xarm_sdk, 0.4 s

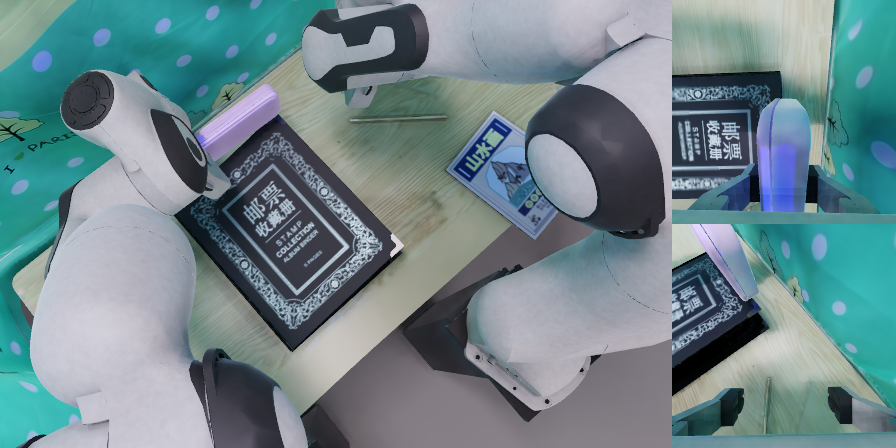R 497 -276 157, 11 20 -97, 83 -56 -2, 72. L 526 1 177, -1 -24 -97, 100 0 -1, 29. Camera 146 31 1056, 16 -14 -98, -64 -77 0
right.set_servo_cartesian([496.9, -275.6, 157.3, -178.7, -13.4, 55.7])
right.set_gripper_position(780)
left.set_servo_cartesian([525.6, 0.9, 177.4, -179.7, 14.0, 90.0])
left.set_gripper_position(311)

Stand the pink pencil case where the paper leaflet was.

right.set_servo_cartesian([518.2, -203.4, 207.7, -179.7, -18.0, 76.1])
right.set_gripper_position(829)
left.set_gripper_position(238)
